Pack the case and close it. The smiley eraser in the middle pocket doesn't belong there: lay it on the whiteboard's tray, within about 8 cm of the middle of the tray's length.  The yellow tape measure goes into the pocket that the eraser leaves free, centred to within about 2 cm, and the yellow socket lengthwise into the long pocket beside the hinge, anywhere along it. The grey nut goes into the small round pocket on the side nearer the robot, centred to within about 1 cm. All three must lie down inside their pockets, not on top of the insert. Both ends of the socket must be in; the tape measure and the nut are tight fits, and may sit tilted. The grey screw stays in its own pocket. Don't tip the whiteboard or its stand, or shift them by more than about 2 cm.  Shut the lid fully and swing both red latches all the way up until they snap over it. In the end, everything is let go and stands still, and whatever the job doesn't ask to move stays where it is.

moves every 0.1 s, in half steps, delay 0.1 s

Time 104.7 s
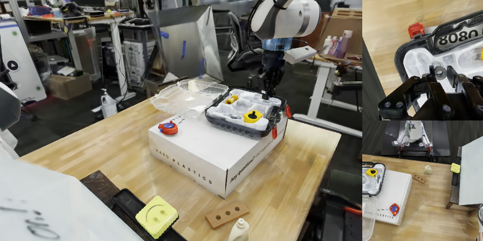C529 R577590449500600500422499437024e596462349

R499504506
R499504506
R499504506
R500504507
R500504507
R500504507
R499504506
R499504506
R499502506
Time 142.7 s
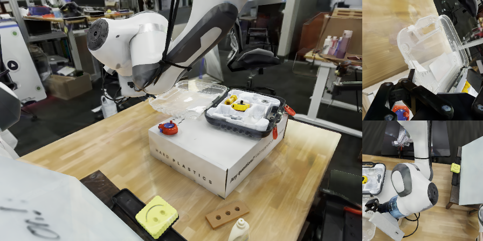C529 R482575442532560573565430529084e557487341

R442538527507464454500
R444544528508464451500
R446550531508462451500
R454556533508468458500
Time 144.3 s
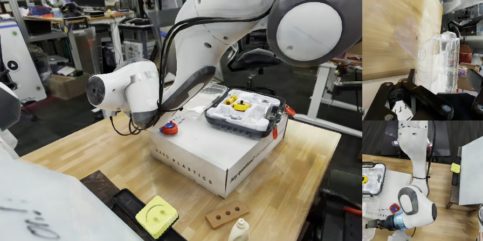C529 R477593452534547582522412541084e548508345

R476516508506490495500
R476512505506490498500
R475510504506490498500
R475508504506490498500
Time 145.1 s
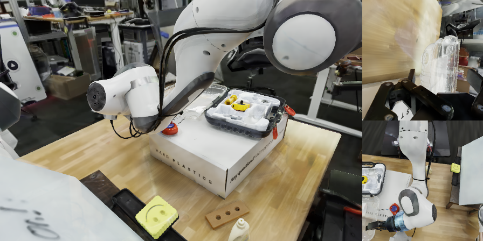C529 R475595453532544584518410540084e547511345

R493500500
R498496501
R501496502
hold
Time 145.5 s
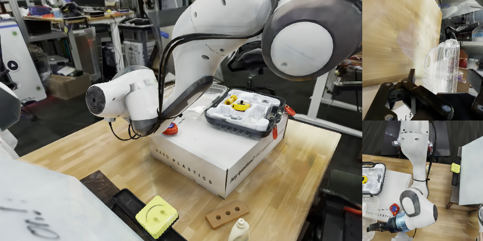C529 R474595453531544585518410540084e547512345

hold
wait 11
R511510517
R518520537
R521528550
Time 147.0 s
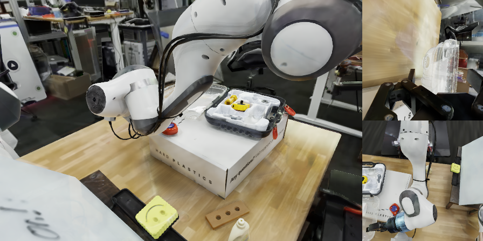C529 R475595455531544584519410540084e547512346

R521534557
R513532550
R503526543
R492516529
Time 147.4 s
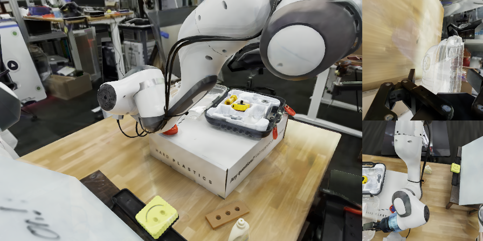C529 R480599461532546583520411541084e548514349

R486508518503496498500
R483490513506496498500
R484476512507498500500
R486456511509500505500
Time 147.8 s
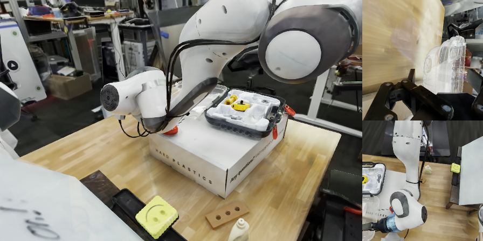C529 R480599462532545583521411540084e549515350

R490438510513504510500
R496420505516510518500
R502410499520512523500
R512404493522516529500
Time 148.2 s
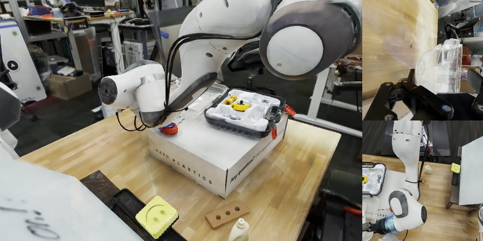C529 R478592464530544585530411535084e549512349

R523404485523518530500
R533406477522520531500
R540408474520520533500
R548410471518522534500
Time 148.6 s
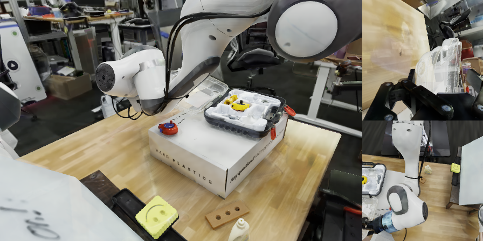C529 R479580463531541586549416523084e550503346

R554412466516522533500
R559416462514522535500
R565420460514522535500
R568424458514522535500
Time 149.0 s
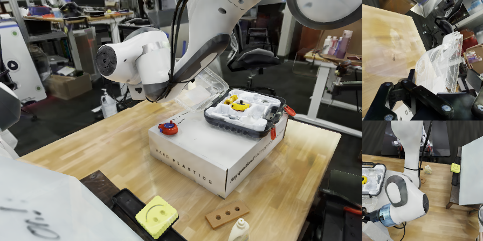C529 R484568460532541585566426511084e554492342

R571430455515524536500
R575436453514524537500
R578440450514524537500
R581444448514524537500
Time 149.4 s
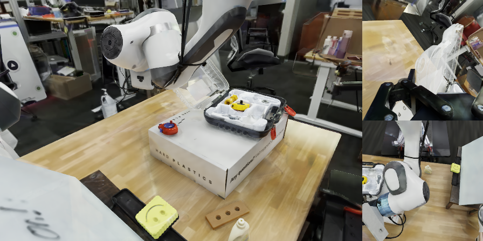C529 R492560455533543584580440499084e560481338

R584448445514526537500
R586454444514528537500
R587458443512528539500
R590462443512530539500
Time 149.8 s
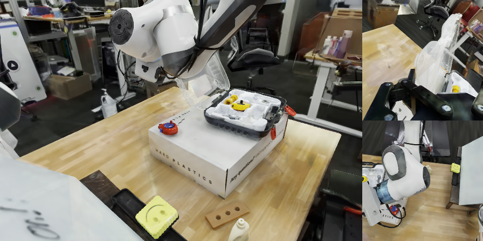C529 R501554448534545582590459485084e567472333

R592466442512530539500
R590470441513532540500
R590476441513534540500
R588482440515534539500
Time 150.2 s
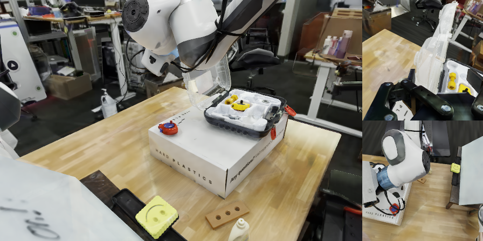C529 R511551441535549580594480471084e576464329

R585486443515534539500
R582490442516536541500
R579492445516536541500
R574496446516534541500
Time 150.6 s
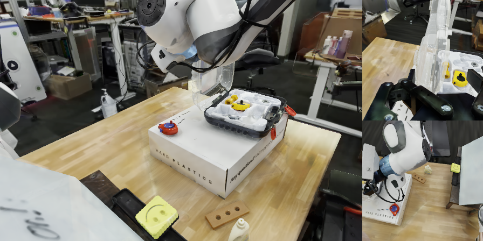C529 R521552433537552577589503455084e584459326

R573500447516534541500
R566502454517534542500
R562504462519534541500
R552504475522532541500
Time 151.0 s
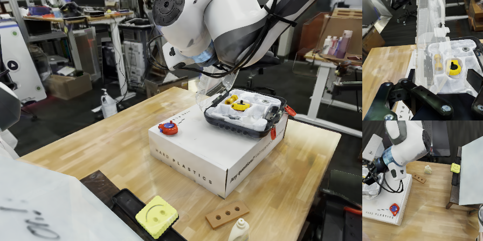C529 R529554426538555574577525442084e591456324

R543504484522530541500
R533504497525528542500
R525504503526528543500
R523508507526526543500
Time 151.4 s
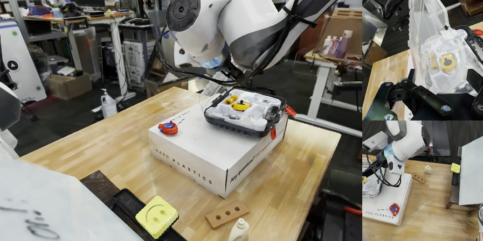C529 R535557423539555574560545434084e595454323

R523512507524524545500
R531518501526524543500
R540524497526522543500
R547532489526522543500
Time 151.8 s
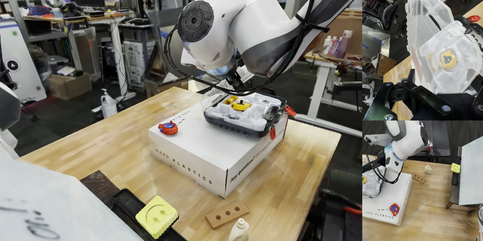C529 R539562422537554575539564434084e597454323

R553536484526520543500
R553540484524520545500
R552542485523518543500
R549546488523518543500
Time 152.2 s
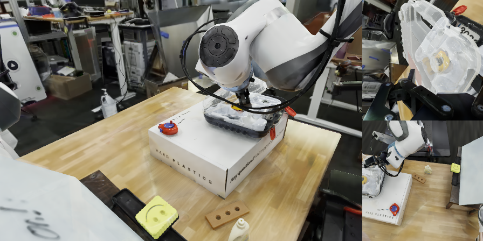C529 R547570418534553578517578439084e599453323

R544548491523518540500
R530530500518514529500
R520526500514512525500
R511524501514510522500
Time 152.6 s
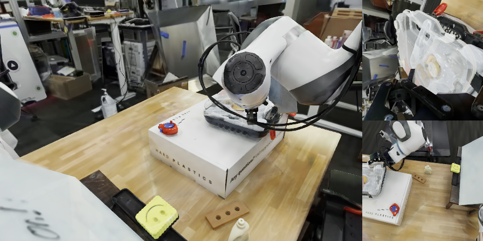C529 R553577414531552579498584445084e599453323

R505524504513508520500
R499520498511506514500
R492512496509504508500
R488504497508502504500
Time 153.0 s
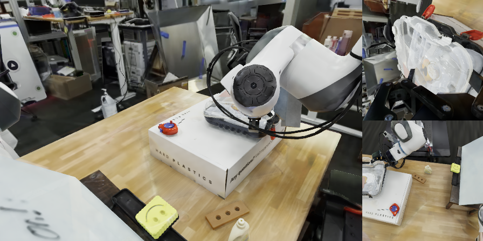C529 R555582412530552580488585449084e598453323

R483500498508502504500
R486498501507502502500
R487496503508502501500
R487496500507502500500
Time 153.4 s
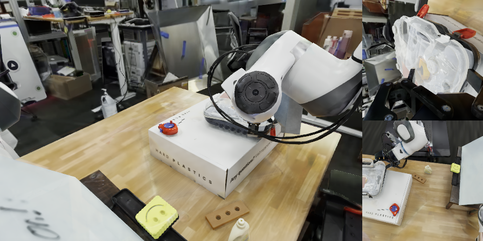C529 R554583409529553580486585449084e597453323

R489496499507502500500
R491494502506504498500
R493492508506504498500
R496490511506504498500
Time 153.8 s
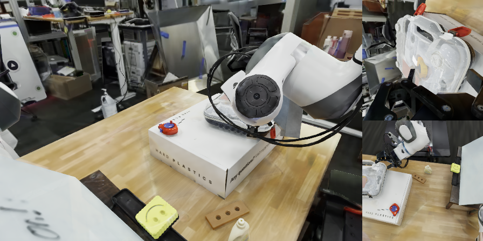C529 R553584408528553580485585449084e597453323

R497490512508504497500
R497490512506504495500
R497490512506504495500
R496492511505504496500
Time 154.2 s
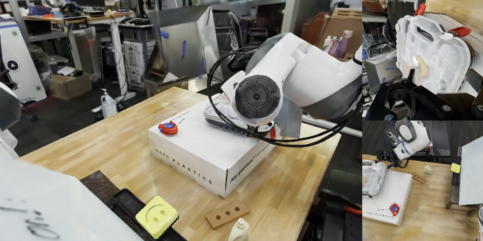C529 R554584408529552581485585450084e597453323

R493494510
R492496509
R495498506
R497498502
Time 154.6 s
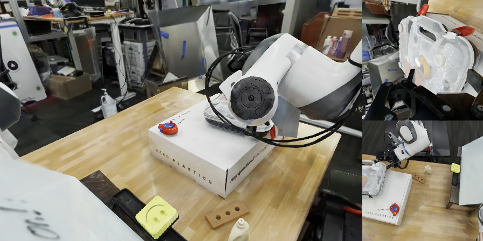C529 R553583409530550581485586452084e596454323

hold
hold
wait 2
R504472495
R505444494
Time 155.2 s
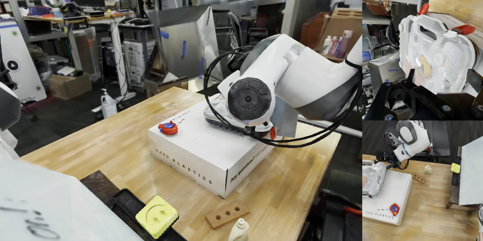C529 R553583409531550581485587452084e596454323

R522408493503498500500
R540382492
R570406499504498505500
R594442504502498506500
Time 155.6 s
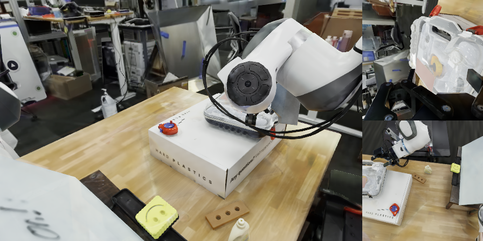C529 R554570410532547583486588455084e605452321

R611476513504498505500
R588494513502496503500
R585504515504494505500
R580508519505494506500
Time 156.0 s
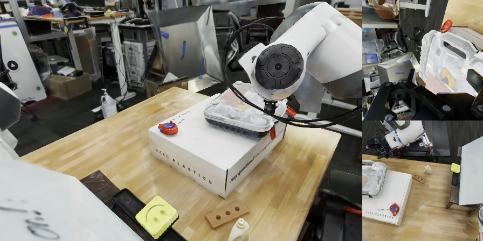C529 R568567413533545583486589457084e617450319

R588514526506494508500
R569514518503494508500
R566526517503494510500
R563534520503494510500
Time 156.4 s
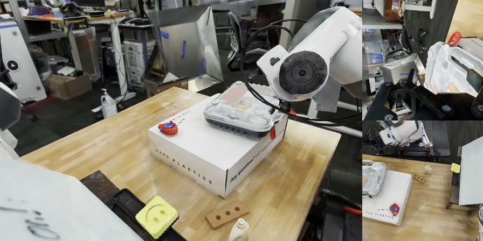C529 R579567418533541585487591461084e622450319

R572544528506494511500
R556542520502496509500
R553554523502496509500
R549562528502494509500
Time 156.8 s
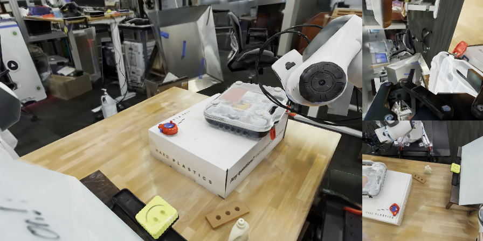C529 R588570422532538586485592465084e621450321

R550568532503494508500
R554580537502496506500
R550584539502496506500
R535574536499496506500
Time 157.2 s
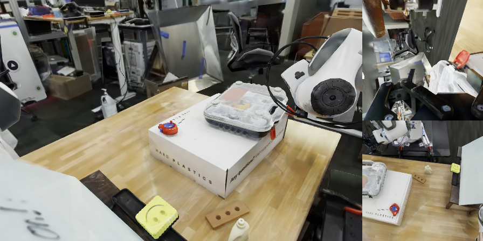C529 R596577427531535589484594469084e614451326

R525574536496496505500
R517570535496498505500
R513566533495498506500
R510554525494498505500
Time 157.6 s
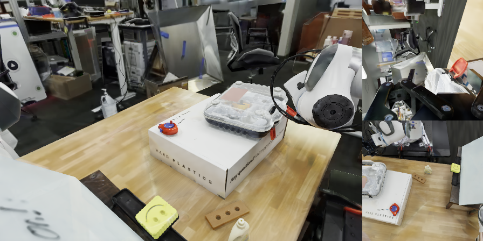C529 R599584432531533589484594471084e603454332

R509550521494496505500
R506546518494496505500
R507542515494496505500
R507542512492498506500
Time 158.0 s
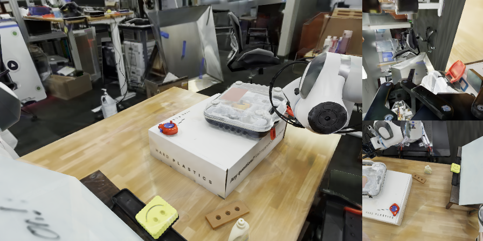C529 R600588435531533589485594471084e596457336

R506538511492498506500
R505536509493496508500
R505536509493496508500
R503536508492496506500
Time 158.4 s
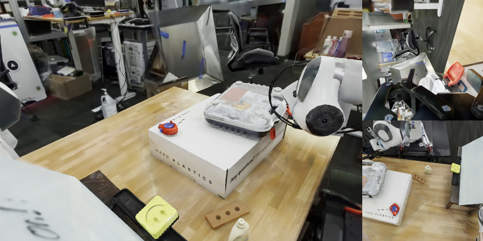C529 R600590436531533589484594471084e592459338

R504532505492498506500
R501528502492498506500
R502524499492496506500
R502522496492498506500
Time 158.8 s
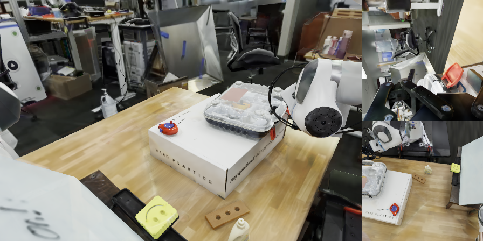C529 R600592437531533589485594471084e590460339

R502522496492498506500
R502520496493498508500
R503516498495498506500
R504510499
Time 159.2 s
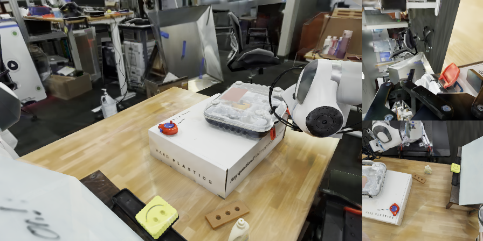C529 R601594437530535589483593468084e590460340

R502506499
hold
hold
hold
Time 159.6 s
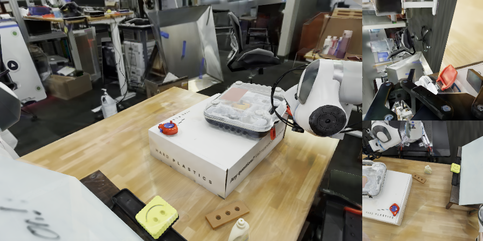C529 R601595437529537588482593468084e590460340

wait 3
R504504512
R507508522
R510512533502502499500
R515516539
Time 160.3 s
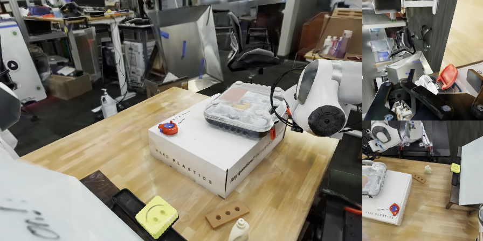C529 R601595439529536589482593468084e589461341

R515518539
R514520537
R513518533
R510516530
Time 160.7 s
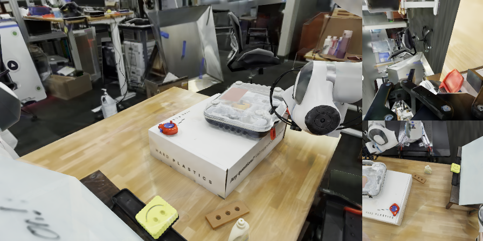C529 R603597444530536589482593469084e586464345

R507508522
R504500515
R503494510
R502490506
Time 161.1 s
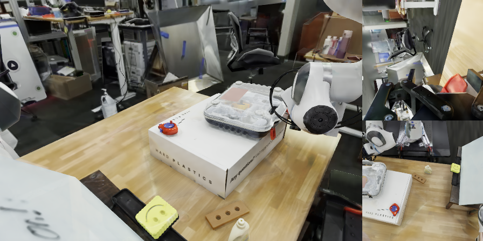C529 R604598446530536589482593469084e585466347

R501486504495496491500
R500482503493492480500
R498476501491488469500
R497472500490484465500
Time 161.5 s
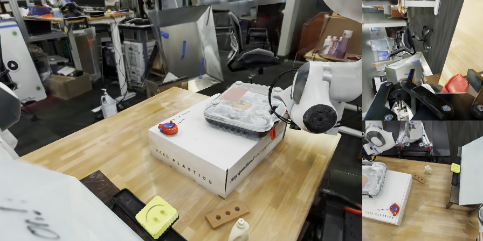C529 R603598447529536589489593466084e585466347

R494468499490484465500
R492466496492482463500
R491466495492482463500
R491466492491482462500
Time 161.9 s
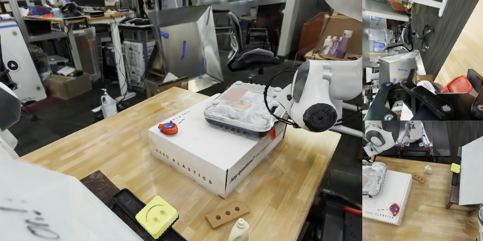C529 R602596448528534590508592462084e585465346

R491466492491484462500
R491466489491484462500
R490466487492484463500
R490466487492484463500
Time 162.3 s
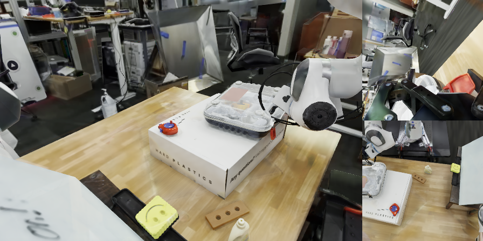C529 R601594449527533590528587460084e585465344

R489468486494484462500
R489468486494484462500
R489468486494484462500
R490468487494484462500
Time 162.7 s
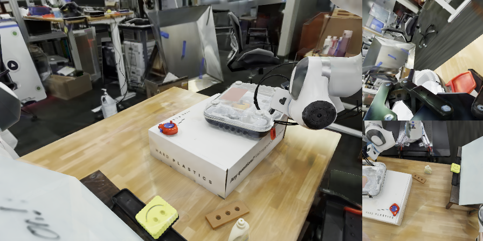C529 R599592449526532591546579459084e585464343

R490472487495488471500
R492476486498492481500
R496480485500496490500
R498482484500498493500
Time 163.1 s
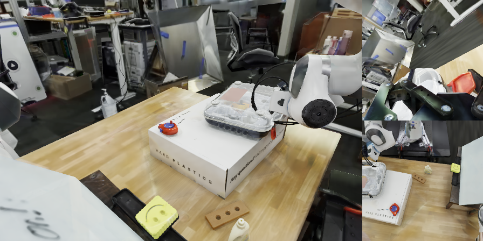C529 R598591449525531592555573460084e585463342

R498482484
R498482484
R499484486
R504484489
